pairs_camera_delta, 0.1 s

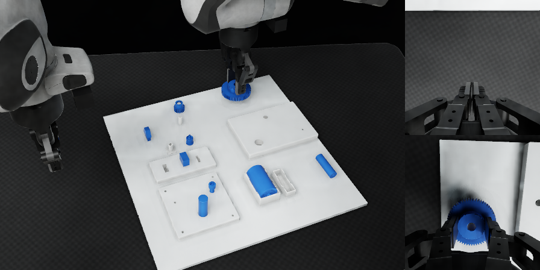R 71 -113 1011, 2 70 71, 38 65 -66, 31. L -240 41 782, 0 70 72, 36 67 -65, 1. Camera 700, 0 -70 -72

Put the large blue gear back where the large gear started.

R: position x=-6 y=+3 z=+21 rotation rx=+0.4 ry=-1.1 rz=+1.8 grip=-31 | L: position x=+0 y=+0 z=+0 grip=-1
